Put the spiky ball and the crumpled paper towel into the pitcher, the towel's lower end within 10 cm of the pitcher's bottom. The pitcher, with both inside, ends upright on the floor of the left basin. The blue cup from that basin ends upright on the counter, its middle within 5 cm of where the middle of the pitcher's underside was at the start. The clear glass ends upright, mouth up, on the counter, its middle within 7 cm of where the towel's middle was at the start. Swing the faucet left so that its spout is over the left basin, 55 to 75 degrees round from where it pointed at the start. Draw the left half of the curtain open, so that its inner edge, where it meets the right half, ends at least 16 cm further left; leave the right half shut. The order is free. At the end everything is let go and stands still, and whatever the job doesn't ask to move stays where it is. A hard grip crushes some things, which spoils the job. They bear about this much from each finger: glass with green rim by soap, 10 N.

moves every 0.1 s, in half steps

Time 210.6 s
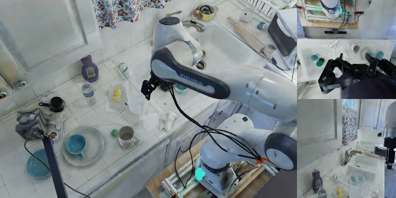C558 R503720390491598483422482440087e594648317

R495510525502496499462
R488520548504494500462
R481530574506490498465
R482538593505488497476
R480538601505486497486
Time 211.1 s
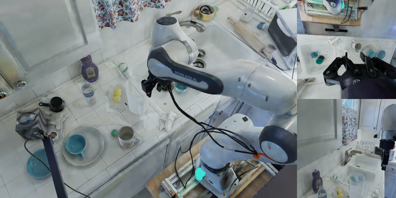C558 R501724397491598485424483437051e590645322

R479534607505486497500
R477532608507484496500
R477530608507484496500
R483520580505488497500
R481520581505488497500
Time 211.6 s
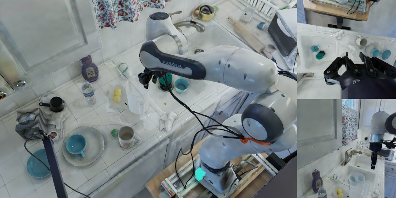C558 R497732413492599487429486431049e580641333

R483520587507488496500
R480524598507486496500
R479530607507486496500
R476534611507484496500
R476536611507484496500
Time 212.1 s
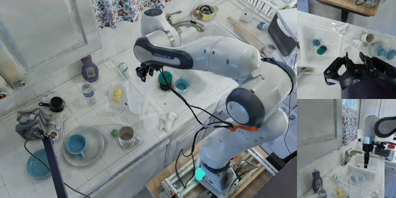C558 R494737428494599490434489426049e572640344

R477542605507484496500
R480544594508484497500
R483542580508486497500
R487536568507488496500
R492522550507490496500
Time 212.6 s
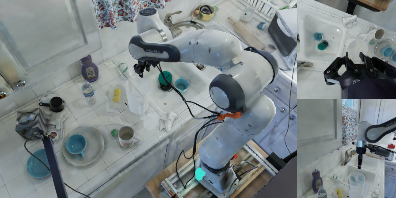C558 R491745440496600493439491421049e563641354

R494518539505492497500
R498518530506492498500
R501518523506492498500
R501518521506494498500
R504518517503494498500
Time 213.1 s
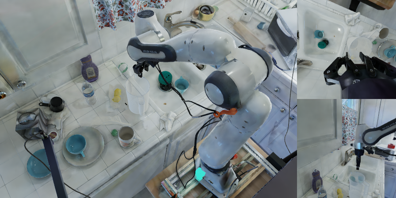C558 R489750443497600494441493419049e560642358

R505518516503494498500
R506518513503494498500
R506516513504494500500
R506510513504496500500
R507504510504496500500
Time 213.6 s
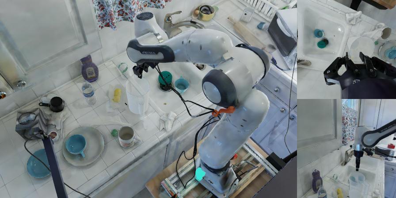C558 R489753444497600494443494418049e559643359

R508500509
R508500509
R508500509
R507500507
R507498503
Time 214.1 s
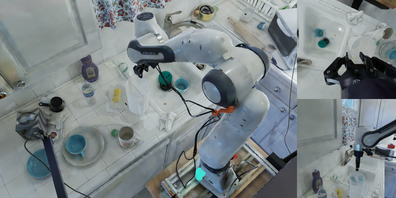C558 R490753445497600496444495418049e559643360

R504498502
hold
hold
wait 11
R501520494
R502540492
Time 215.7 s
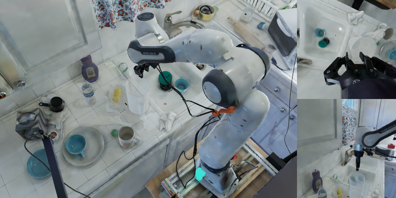C558 R490754445497600496444495417049e559643359

R500556493
R498562494
R496558498
R491546501
R489538502
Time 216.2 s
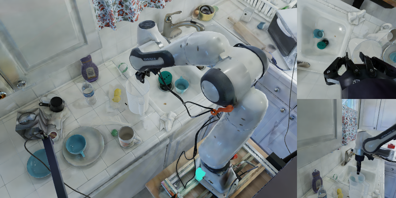C558 R492762443497600496444496418049e558643361

R489532505
R488530503
R488530503
R488530503
R488530503
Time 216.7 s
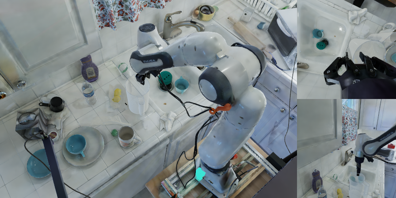C558 R492766444498600497444496417049e557644362

R488528503
R486522504
R486516504
R486512504
R488510503
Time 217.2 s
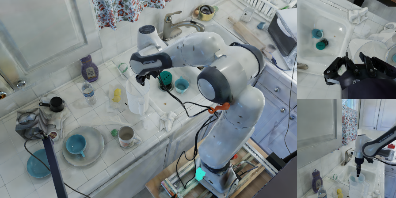C558 R492768444498600497444496417049e556644363

R488510503
R488508503
R487506501
R489502502
R489500502
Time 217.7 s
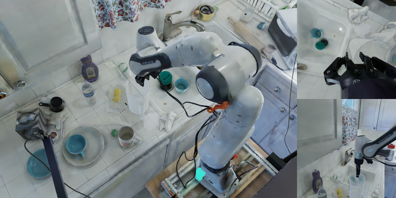C558 R491770444498600497444496417049e555644364

R494498502
R496498500
hold
hold
hold
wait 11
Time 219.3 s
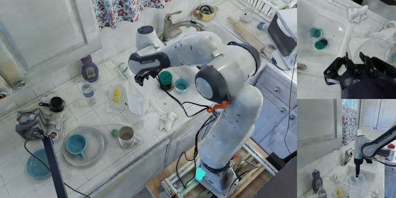C558 R490770444497600496444495417050e555645364

R502498499500500500460
R502498499500500500460
R502498499500500500460
R500498500500500500463
R500498500500500500474
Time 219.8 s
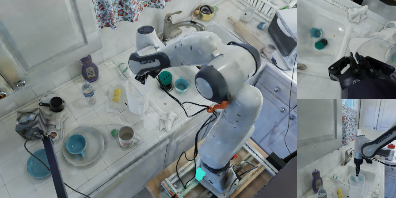C558 R490770444497600496444495417011e555645364

R500498500500500500484
R500498500500500500494
hold
hold
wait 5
R503478505
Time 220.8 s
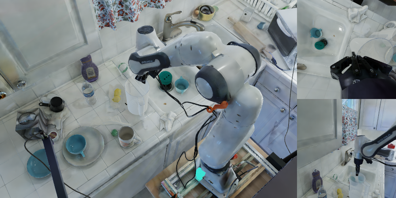C558 R490770444497600496444495417002e555645364

R503458508
R513450535
R520452561
R523468557
R526486569
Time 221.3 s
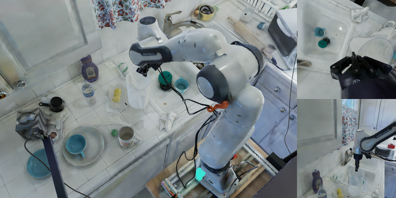C558 R492761451497600496444495417002e556644365

R525502579
R522510581
R521516591
R521518598
R518516593
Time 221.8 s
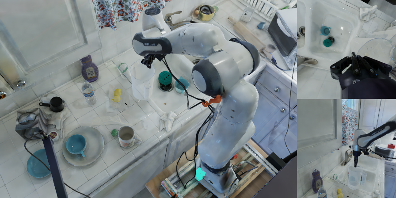C558 R498761464497600497444496417002e554647371

R519516595
R518514598
R516514592
R518514598
R520516601
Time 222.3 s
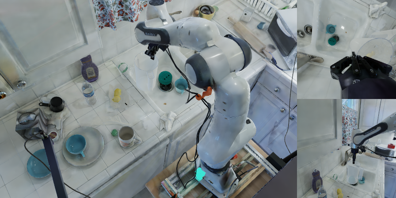C558 R502761478497600497444496417002e551651379

R519516595
R518524598
R519530600
R518534593
R515554586
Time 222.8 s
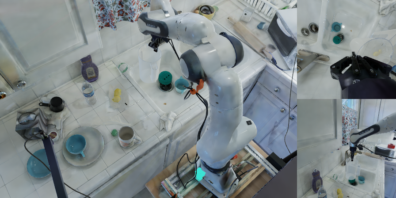C558 R507763495498600497444496417002e548659390

R512574578
R508580564
R504594547
R502602537
R498596530
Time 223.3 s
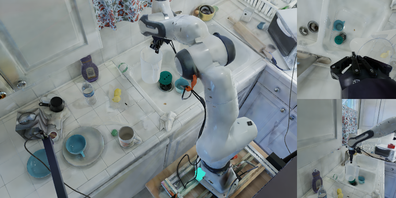C558 R509776502499600495444495417002e545668398

R496600524
R497604521
R498596518
R496602517
R495606515
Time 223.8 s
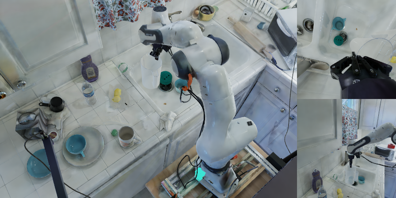C558 R509790503499600495444495417002e543674403

R497598514
R497600514
R497596514
R495590515
R495574515
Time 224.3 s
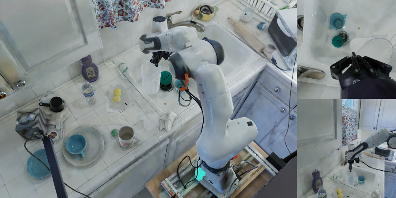C558 R509807503500600495444496417002e541682407

R495564515
R494554513
R494548513
R496544512
R496540512
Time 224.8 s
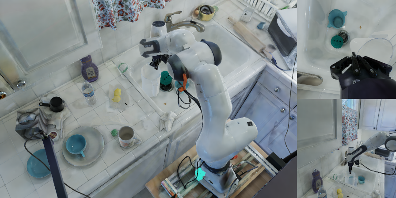C558 R509814503500600495444496417002e540686410

R496538512
R495538510
R497538509
R497534509
R497528509
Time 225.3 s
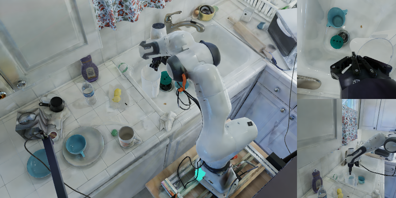C558 R509818503500600495444496417002e540688411

R497522509
R497518509
R497518509
R498516508
R500514504
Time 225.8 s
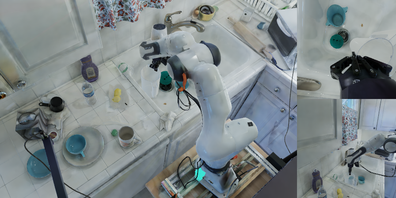C558 R509820504498600496444495417002e541690411

R499508503
hold
R497498499
R497496499
R499496498
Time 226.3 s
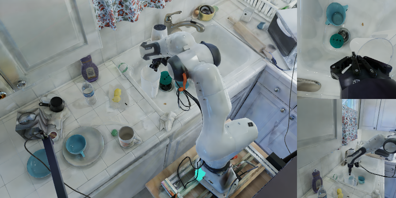C558 R508821505497600496444495417002e541691412

R501498497
R502498496
R502498496
R502498496
R502498496
R502498496
R502498496
R502498496
R502498496
R502498496
R502498496
R502498496
R502498496
R502498496
R502498496499500498540
R503498498499500498540
R503498498500500500540
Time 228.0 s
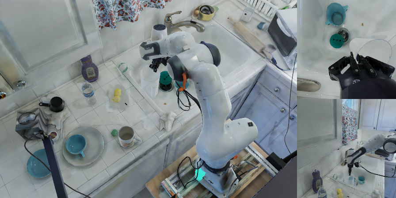C558 R508821505497600496444495417020e541691412

R502498499500500500531
R502500499500500500521
R501502497500500500512
hold
hold
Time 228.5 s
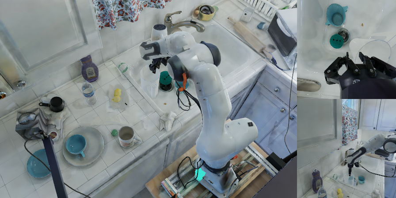C558 R509820504497600496444495417046e541690412

hold
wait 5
R499474503
R499450503
R501422490502498499500
R504404473501496497500
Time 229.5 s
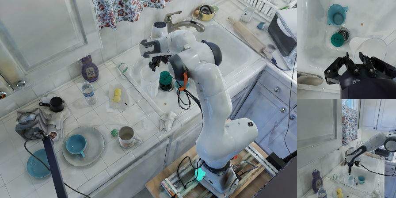C558 R508814505496600497444496417046e541687410

R510416441498480489500
R515434416499466484500
R520458399500456478500
R522476390500454478500
R522486412502462482500
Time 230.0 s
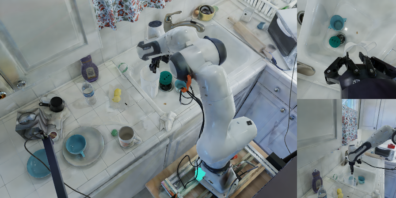C558 R508804491505600496461499408046e541673401

R522488417504462483500
R523486418505458482500
R520486432505464485500
R517482427505462485500
R517480423506460484500
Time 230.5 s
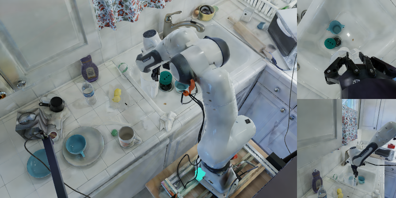C558 R510803476516599499482502402046e540665393

R515480435506464487500
R514480429506462487500
R513478425506458487500
R513480439507464488500
R511480433506462487500
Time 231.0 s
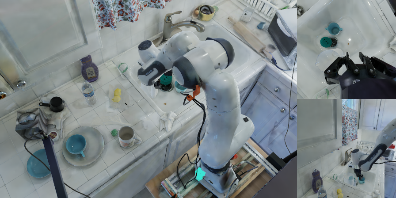C558 R512802461524597504505503400046e541658384

R511478429506460487500
R508480442507466488500
R506478436507464488500
R508476431508462487500
R506478444508468490500
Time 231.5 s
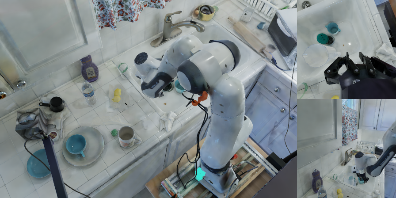C558 R515800446531594511528502404046e544652376

R504478436508466490500
R504476433507462488500
R503478446508468490500
R501476440508466490500
R501474435507464488500
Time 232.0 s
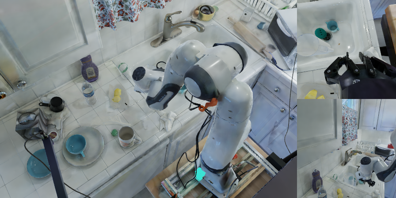C558 R516798432535592519549499413046e547648368

R500476445508468490500
R500474438508466487500
R503472434508462487500
R501472447508468487500
R500470441508466487500
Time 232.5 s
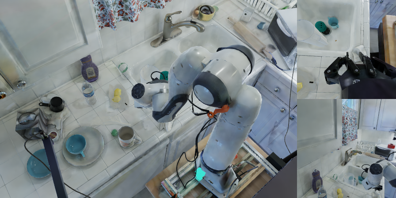C558 R518797418537589527567495426046e552645361

R499468439510464486500
R496470450510468489500
R497470444510466489500
R497468440511462488500
R496470453511466491500
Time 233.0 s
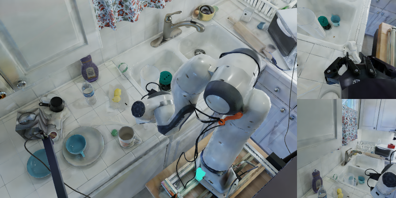C558 R519795403538586535580489441046e556642354

R494470454511466491500
R491470460509468492500
R490472466509470492500
R489472472510474493500
R487474487508480495500
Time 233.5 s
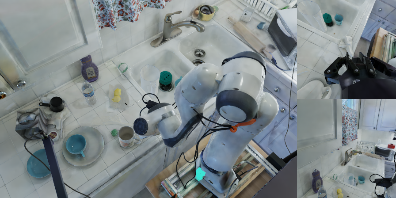C558 R521794393536583543588485455046e561641349

R485478491508482497500
R482482495506484498500
R482484495506486498500
R481484496505486497500
R481484496505486497500
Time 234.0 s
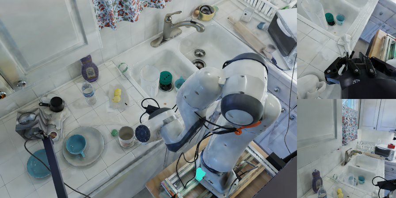C558 R522794389535582546590483461046e562641347

R479484497505486497500
R479484497506488498500
R479484501504490500500
R478484507506492501500
R478484510506494501500
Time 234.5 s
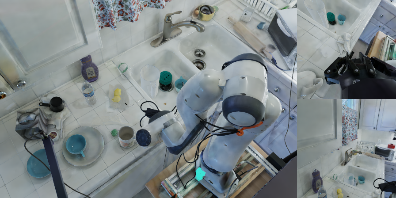C558 R522794387535581548592481465046e562641346

R479484511506496501500
R477484512506496501500
R477484512504496502500
R476486511504496502500
R480488510
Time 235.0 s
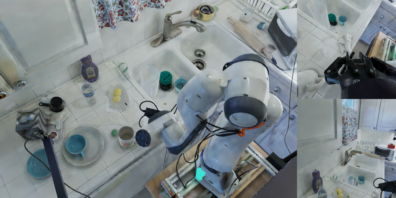C558 R521792387533580549592483466046e563640346

R487494509
R494498506
hold
hold
R503504501
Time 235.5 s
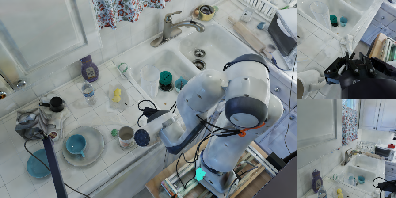C558 R519791388533580550593483467046e564640346

R503504501
R502504499
R502504499
R502504499
R502504499
R502504499
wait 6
R503520512
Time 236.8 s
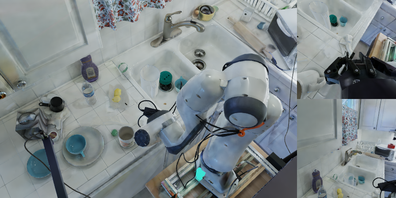C558 R520792388533580550593482467046e563640346

R511540524500504500500
R515558531498506501500
R516568528498508501500
R512566523498508501500
R507556515498506501500
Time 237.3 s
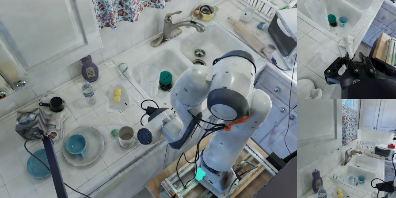C558 R523799394534579550592482465046e554642352

R501548509
R498540504
R497534502
R497530499
R497528499
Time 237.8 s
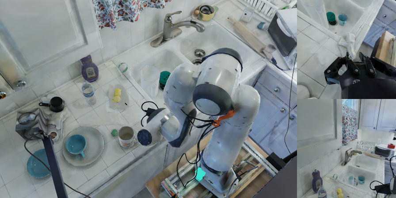C558 R523805395535579550592482465046e546645357

R498528501
R498526501
R498522501
R499516498
R499510498
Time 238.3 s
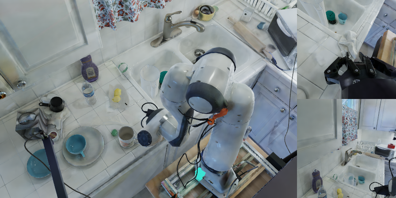C558 R523809395535579550592482465046e542647359

R499506498
R497504499
R497504499
hold
hold
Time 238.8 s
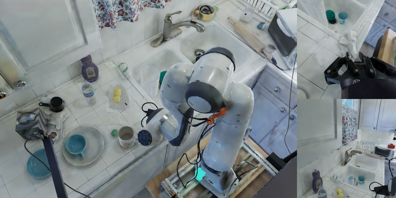C558 R523809395535580549592483464046e542647359

hold
hold
hold
hold
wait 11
R502500499500500500460
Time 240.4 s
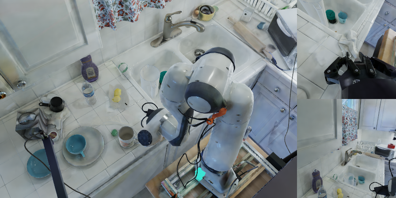C558 R523809395534580549592483464044e542647359

R502500499500500500460
R502500499500500500460
R502500499500500500468
R502500499500500500478
R502500499500500500480
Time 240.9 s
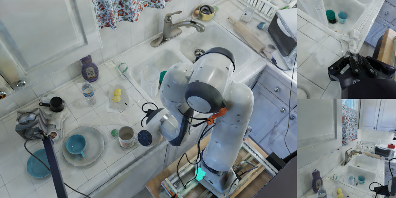C558 R523809395534580549592483464019e542647359

R502500499500500500481
R502500499500500500481
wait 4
R498476511498508504490
R495452522494514509490
R488418536491524515490
R484388549488528522490
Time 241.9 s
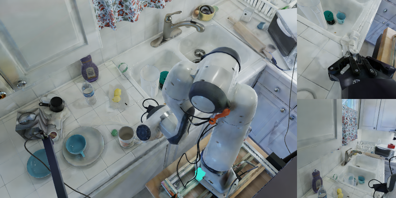C558 R522805398535582545589485457019e547645358

R481372562486532526490
R483368566485534529490
R483382577485534531490
R481396589485536531490
R478424595486532526490
